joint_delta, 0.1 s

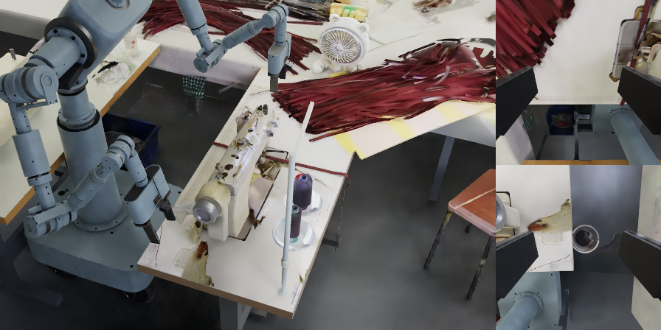R joints 154 -67 -81 -119 26 128 5, 393 -425 252, 27 -2 -96, -1 -100 1, 88. L joints -151 -89 103 -112 -7 132 -16, 457 411 224, -1 0 -100, 1 -100 0, 88. Camera 1050 -1428 1620, -26 68 -69, 93 36 0

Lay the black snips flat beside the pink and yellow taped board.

R499500500500501499500500 L525501508478504495501500
